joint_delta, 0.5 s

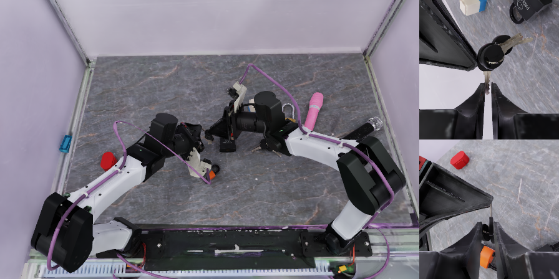R joints 36 97 56 23 -34 16, 315 53 166, 30 92 -25, 81 -39 -45, 14. L joints -29 71 40 -6 21 106, 315 94 154, 47 -68 -56, -31 47 -83, 6. Camera -160 37 979, 47 3 -88, 0 -100 -3

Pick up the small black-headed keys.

R502519519495496501499 L502499499507505502494
